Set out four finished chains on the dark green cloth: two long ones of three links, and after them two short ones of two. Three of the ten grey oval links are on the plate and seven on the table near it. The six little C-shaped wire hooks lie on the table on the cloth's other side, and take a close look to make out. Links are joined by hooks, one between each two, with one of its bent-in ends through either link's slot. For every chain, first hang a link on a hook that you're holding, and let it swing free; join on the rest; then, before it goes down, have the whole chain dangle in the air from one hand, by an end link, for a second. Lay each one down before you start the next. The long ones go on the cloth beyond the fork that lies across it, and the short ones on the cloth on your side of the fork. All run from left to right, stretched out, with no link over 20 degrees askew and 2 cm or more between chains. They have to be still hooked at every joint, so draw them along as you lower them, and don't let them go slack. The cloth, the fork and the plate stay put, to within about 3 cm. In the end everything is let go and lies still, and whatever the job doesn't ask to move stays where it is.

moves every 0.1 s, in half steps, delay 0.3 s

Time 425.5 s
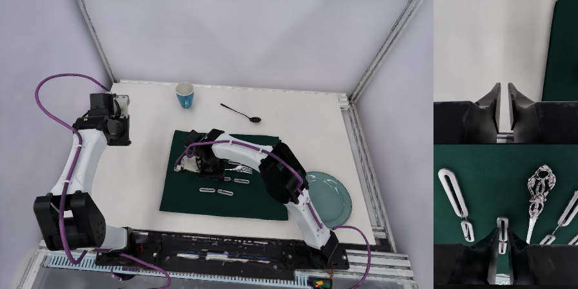C557 R506726361501600503506497600012 L423687377500583556600500500011

hold
hold
hold
R497502500
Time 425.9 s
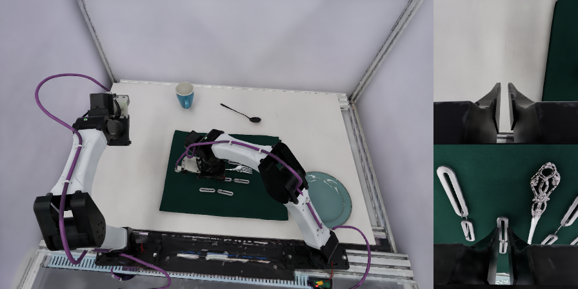C557 R506727360502600502506497600012 L423687377500583556600500500011

R493504500
R493504500
R493502500
R494498501
R496496502
R496496502
hold
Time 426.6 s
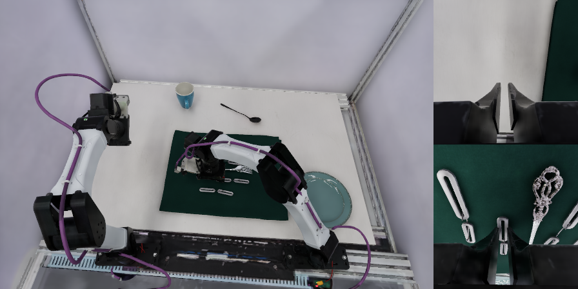C557 R506728360503600502506498600012 L423687377500583556600500500011

hold
R500500500500498500514
R500500500500498500507
R500500500500498500505
